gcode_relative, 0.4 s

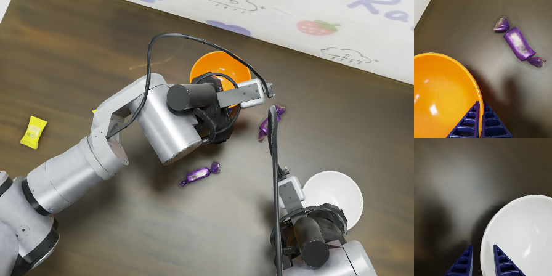R 308 -144 53, 43 10 -90, 65 -72 23, 23. L 458 49 59, 43 -31 -85, -81 -54 -21, 5. Camera 174 3 1009, 22 7 -97, 30 -95 0

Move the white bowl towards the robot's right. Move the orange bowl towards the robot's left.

T1 G91 G1 X-8.3 Y-2.0 Z35.6 A0.0 B0.0 C0.0 S24.0
T2 G91 G1 X-0.4 Y-0.3 Z11.7 A0.1 B-0.2 C-0.2 S0.0
